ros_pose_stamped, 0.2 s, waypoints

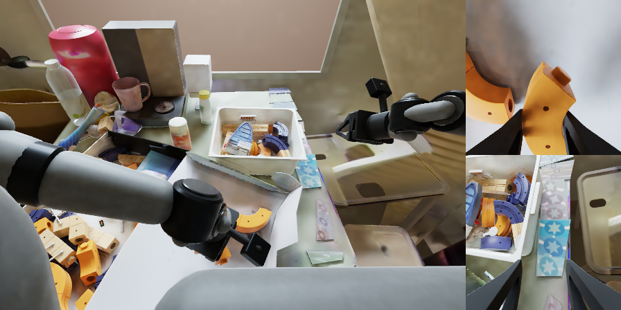R 522 -241 224, 66 24 -71, 10 -97 -24, 41. L 271 100 117, 4 7 -100, -89 46 -1, 35. Base. Camera 63 62 608, 70 -1 -71, -1 -100 1
right_pose: {position: {x: 0.5218, y: -0.2406, z: 0.2241}, orientation: {x: -0.925, y: -0.001, z: -0.357, w: 0.131}}
right_gripper: {position: 0.0405}
left_pose: {position: {x: 0.2713, y: 0.1003, z: 0.1167}, orientation: {x: -0.521, y: 0.852, z: 0.017, w: 0.035}}
left_gripper: {position: 0.0347}
base: {forward: 0.0000, left: 0.0000, turn_left: 0.000}

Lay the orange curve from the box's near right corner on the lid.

right_pose: {position: {x: 0.5221, y: -0.2404, z: 0.2241}, orientation: {x: -0.925, y: -0.002, z: -0.357, w: 0.131}}
right_gripper: {position: 0.0416}
left_pose: {position: {x: 0.2718, y: 0.0901, z: 0.1078}, orientation: {x: -0.531, y: 0.847, z: 0.018, w: 0.039}}
left_gripper: {position: 0.0297}
